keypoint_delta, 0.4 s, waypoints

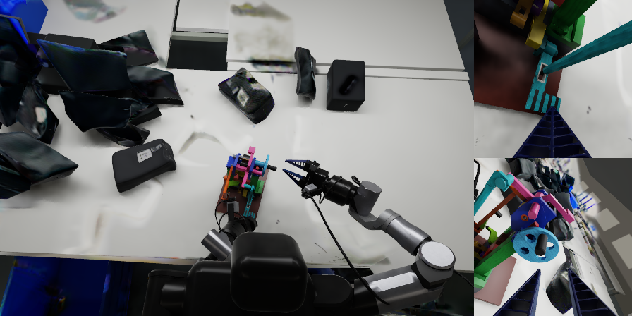R 197 1000 376, -87 17 46, 16 -79 60, 37. L 79 1244 239, 40 72 56, 87 -49 0, 0. Camera 1298, 2 93 38, 100 -2 0

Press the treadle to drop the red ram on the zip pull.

R500500500499504497501497503 L501488503502499500502499500
